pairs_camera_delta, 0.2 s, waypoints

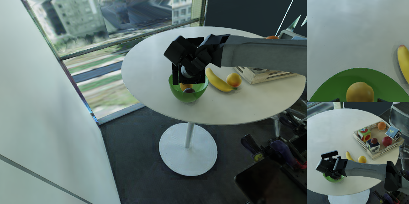R 135 -80 618, 8 -12 99, 99 -5 -9, 66. Camera 457, -9 -69 -72

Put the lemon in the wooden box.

position x=+3 y=+7 z=+12 rotation rx=-1.4 ry=+0.2 rz=-1.4 grip=-1
